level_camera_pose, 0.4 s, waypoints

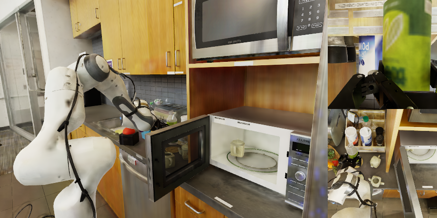R 44 355 1233, 83 30 48, -50 -1 87, 61. Camera 504, -1 19 98, 100 4 0
R511589558583530548450499587061

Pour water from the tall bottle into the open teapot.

R512594559582532548449500586021
